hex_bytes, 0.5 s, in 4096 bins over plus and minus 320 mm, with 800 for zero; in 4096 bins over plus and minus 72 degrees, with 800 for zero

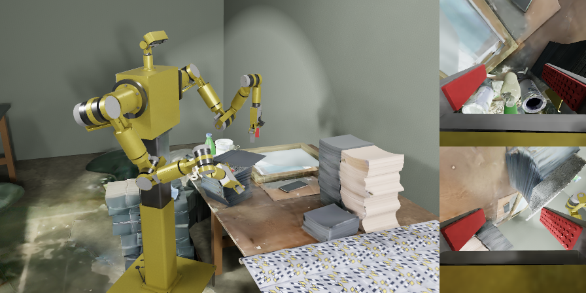R 83 750 1613, 38 48 79, -50 -61 61, 83. L 200 726 2096, -1 100 0, -38 0 -93, 83. Camera 987, 0 34 94, 100 0 0

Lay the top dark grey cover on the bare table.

73885F89E74A71AB02000800800800800800800000
